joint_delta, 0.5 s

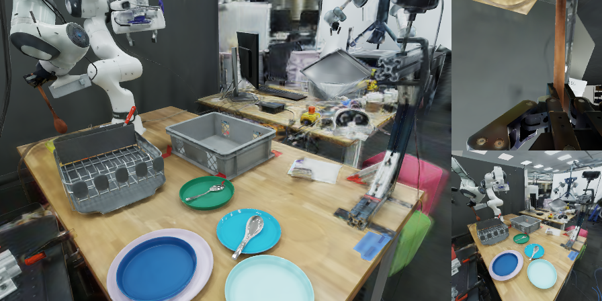R joints 32 19 28 -115 82 138 -128, 255 658 362, -38 81 -45, -89 -45 -8, 12. Camera 238 -531 540, 50 75 -43, 81 -58 -5

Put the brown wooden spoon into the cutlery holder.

R495535500499515508456488
